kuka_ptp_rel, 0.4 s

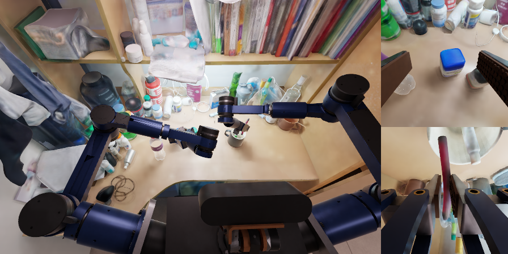R joints 4 78 -73 66 101 -64, 486 -233 165, 40 -51 -76, 67 73 -14, 10. L joints -8 85 -88 125 -102 56, 442 138 192, 69 33 -65, 43 -90 0, 74. Camera -56 91 985, 56 -2 -83, -4 -100 0

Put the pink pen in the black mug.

R: PTP_REL {A1 -5.72, A2 4.81, A3 4.47, A4 -4.43, A5 -1.68, A6 0.77}
R: GRIP(0.0)
L: GRIP(75.4)
